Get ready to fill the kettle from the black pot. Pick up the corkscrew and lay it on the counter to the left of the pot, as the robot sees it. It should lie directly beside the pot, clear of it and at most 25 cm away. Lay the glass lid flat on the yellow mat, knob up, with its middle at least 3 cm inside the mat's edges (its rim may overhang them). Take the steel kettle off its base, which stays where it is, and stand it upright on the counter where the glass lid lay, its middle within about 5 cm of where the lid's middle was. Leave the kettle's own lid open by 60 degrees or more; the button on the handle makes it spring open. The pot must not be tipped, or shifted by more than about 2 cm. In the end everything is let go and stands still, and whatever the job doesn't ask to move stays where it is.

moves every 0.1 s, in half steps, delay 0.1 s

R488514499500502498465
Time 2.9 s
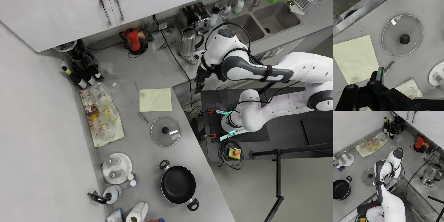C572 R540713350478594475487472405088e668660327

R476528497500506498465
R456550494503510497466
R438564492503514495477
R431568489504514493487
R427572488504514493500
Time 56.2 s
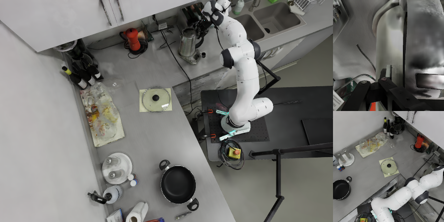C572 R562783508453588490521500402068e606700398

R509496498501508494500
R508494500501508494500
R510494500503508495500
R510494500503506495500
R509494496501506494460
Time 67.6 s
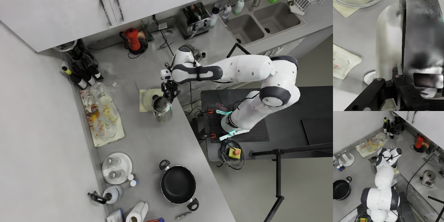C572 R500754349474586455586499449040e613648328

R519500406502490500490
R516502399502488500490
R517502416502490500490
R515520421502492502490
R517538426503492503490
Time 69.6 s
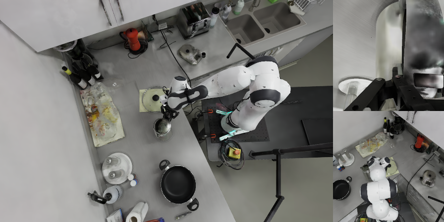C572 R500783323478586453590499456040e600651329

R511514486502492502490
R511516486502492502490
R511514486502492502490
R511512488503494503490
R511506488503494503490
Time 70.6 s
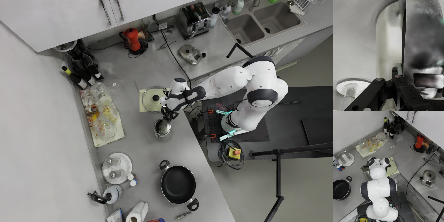C572 R500787322478586453590500457040e598652330

R513502497502498500528
R512500501502498500528
R514504501500498498521
R518514502501498496512
R520520502
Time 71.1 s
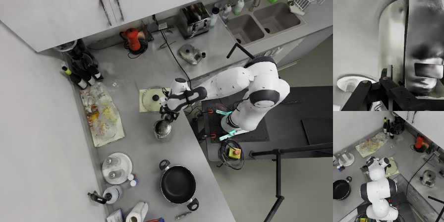C572 R500785321477585453591502458068e599652329

R516518502
R507512504
R501506504
R497504505
R495504505
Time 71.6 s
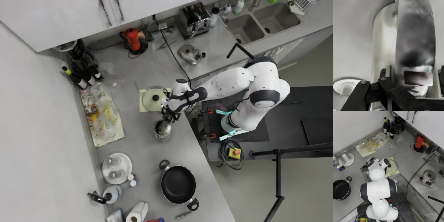C572 R502786321478586453591500459068e599651329

R495504505
R495504505
R495504505
R495502505
R495502503
R495500503
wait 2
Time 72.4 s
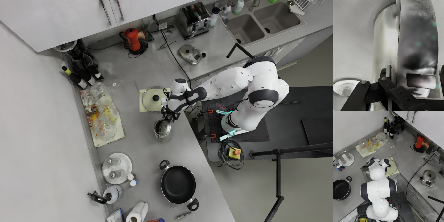C572 R502787322479586453591500459068e599652329

hold
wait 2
R505484507
R509470514
R518436531
R526406541
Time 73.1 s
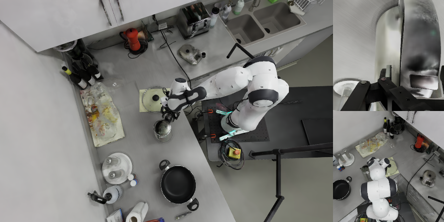C572 R501786324479586454591501460068e599652329

R531394544
R536392543
R535432528489506502460
R529470517483510504460
R523506497483508502460
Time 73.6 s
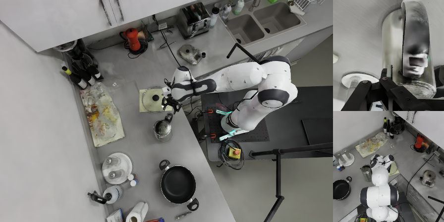C572 R504772334477585453591501458056e609649328

R515522481487504503460
R507524469489502504460
R499518469493500503464
R494516470495500503475
R492514470497502503485
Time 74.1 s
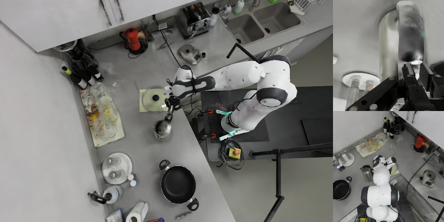C572 R506775333476583449590499457011e608649329

R490512473497502505495
R489514475
R489516477
R490514479
R492510480
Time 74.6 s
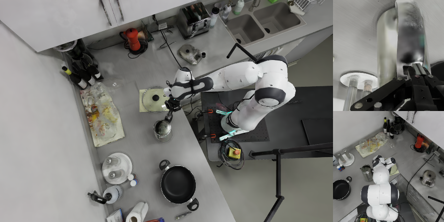C572 R506778331476582448590499457001e606650329

R492506482
R493502484
R493502486
R493502486
R497502487
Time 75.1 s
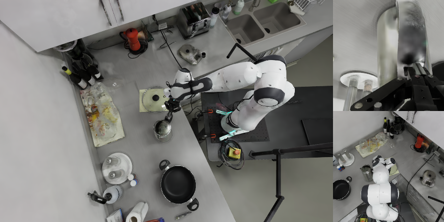C572 R505778330476582448590499457001e605650329

R500502492
R503502497
hold
hold
hold
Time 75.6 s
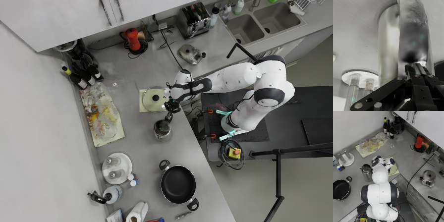C572 R504779329474582448590501456001e605650329

hold
hold
hold
hold
hold
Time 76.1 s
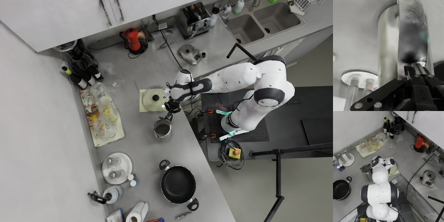C572 R505779329474582448590500456001e605650329

hold
R505486505
R508474512
R513444523500500498540
R519418535500500498540
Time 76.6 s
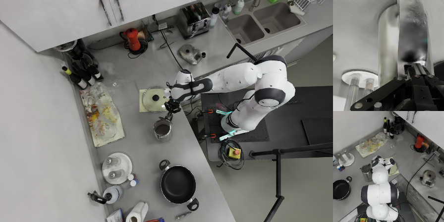C572 R504777329473582449590502456003e608649328

R526396541499500496540
R527380543497500495540
R527392537497500495540
R522408531497502495540
R517442524497502493540
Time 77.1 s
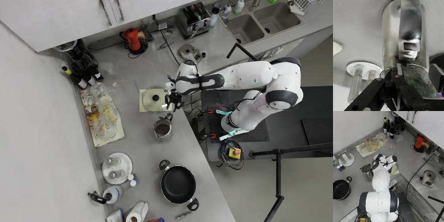C572 R506762334472581449590504456045e617648325

R515468518498500491538
R513484515498500491529
R511492515498500491519
R511492517498500491510
R511492517498500491500
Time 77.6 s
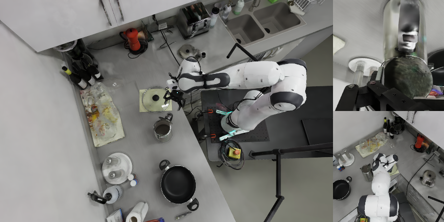C572 R507757335472581449590504456088e621648324

R507492514497500493500
R500492510
R497496503
hold
R496504499
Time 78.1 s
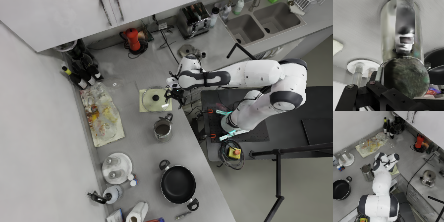C572 R509756337474582448590501456088e621648324

R498504500
R498504500
R498504500
hold
hold
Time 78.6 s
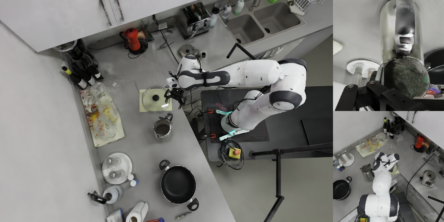C572 R509756337474582448590500456088e621648324

hold
hold
hold
hold
hold
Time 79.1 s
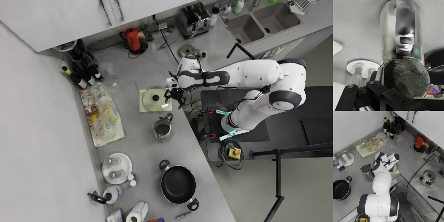C572 R509756337475582448590500456088e621648324

hold
hold
hold
hold
hold
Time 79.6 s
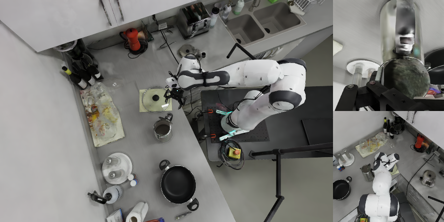C572 R509756337475582448590500456088e621648324

hold
hold
hold
hold
hold
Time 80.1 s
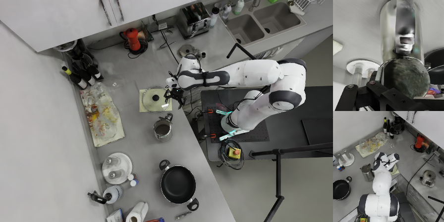C572 R509756337475582448590500456088e621648324

done
